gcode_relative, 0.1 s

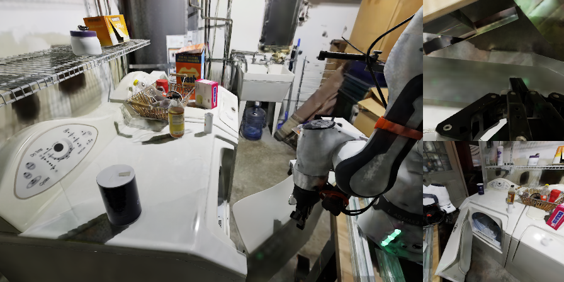R 240 113 -82, -14 4 -99, 36 93 -1, 0. Camera 345 625 468, 34 -79 -52, -90 -43 5

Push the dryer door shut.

G91 G1 X10.1 Y-6.8 Z-1.7 A-0.2 B-0.5 C1.5 S0.4
